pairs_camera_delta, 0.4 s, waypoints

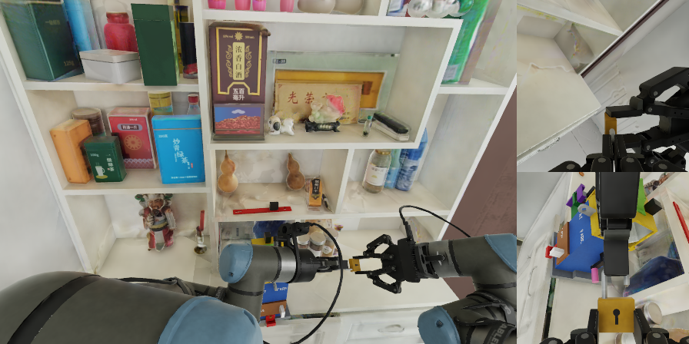R 262 242 719, -72 28 64, -3 -93 37, 32. L 212 235 700, 86 16 48, 50 -34 -79, 5. Camera 817, 3 -87 -50

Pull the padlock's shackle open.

R: position x=+0 y=+0 z=+0 rotation rx=+0.1 ry=-0.2 rz=-0.3 grip=-32 | L: rotation rx=+0.6 ry=+0.1 rz=+0.0 grip=+40
